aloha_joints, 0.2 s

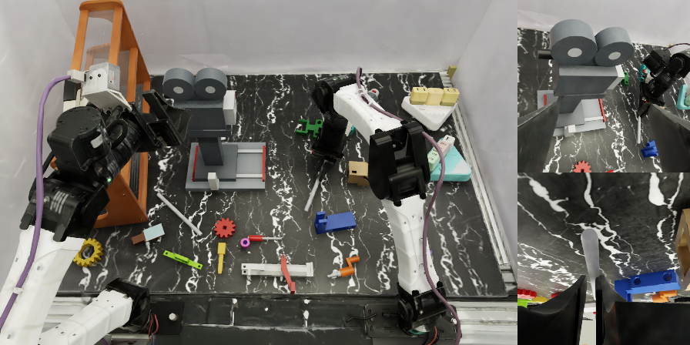R joints 20 138 119 -82 -10 41, 356 -125 43, -22 9 -97, -39 -92 0, 9. L joints -18 51 69 -28 -1 -24, 282 195 379, 94 -29 -17, -21 -89 40, 88. Camera -172 -4 921, 52 4 -85, 2 -100 -4
[-0.318, 0.883, 1.212, -0.495, -0.022, -0.420, 1.00, 0.343, 2.401, 2.082, -1.435, -0.166, 0.723, 0.11]

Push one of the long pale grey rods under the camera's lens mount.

[-0.334, 0.993, 1.226, -0.423, 0.118, -0.475, 1.00, 0.336, 2.312, 2.047, -1.398, -0.197, 0.770, 0.00]
